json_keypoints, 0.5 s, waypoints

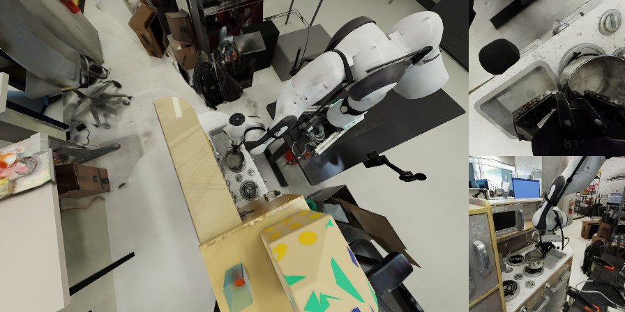R 656 -67 145, 4 6 -100, 47 88 7, 6. Camera 761 194 986, -9 -26 -96, -93 36 -1
{"arm": {"points": [651.2, -74.5, 264.9, 649.6, -78.1, 144.2, 661.7, -55.5, 146.2]}}

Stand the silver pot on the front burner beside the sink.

{"arm": {"points": [639.1, -51.5, 259.2, 638.1, -52.8, 138.8, 647.8, -35.2, 140.2]}}
